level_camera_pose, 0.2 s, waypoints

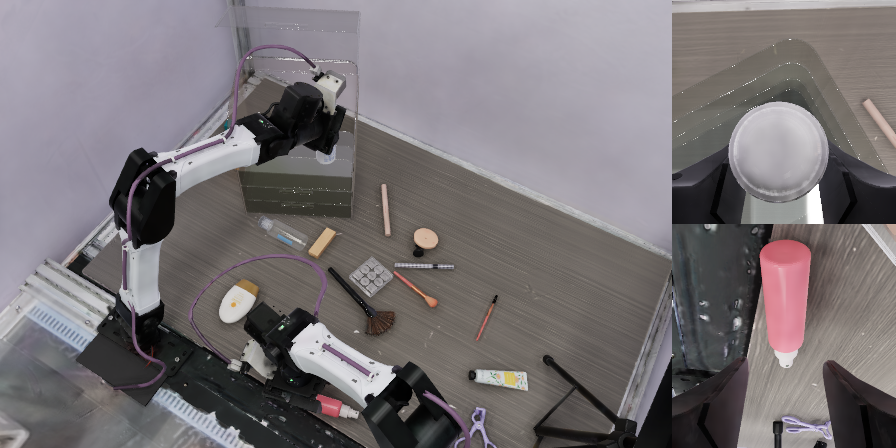R -32 1142 370, 0 100 0, 29 0 96, 51. L -20 1022 897, 45 52 72, 84 2 -54, 42. Camera 1215, 0 84 54, 100 0 0
R492786343500600500529500596051 L495755474545552572584502446042

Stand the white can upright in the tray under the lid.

R492786343500600500529500596052 L496755475547550572583501445022
